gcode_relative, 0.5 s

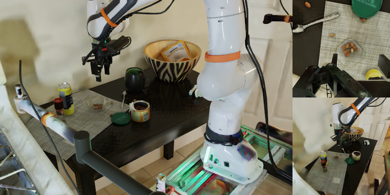R 583 58 174, 0 0 -100, -35 94 0, 71. Camera -450 852 845, 59 -61 -52, -72 -69 0

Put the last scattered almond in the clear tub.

M2
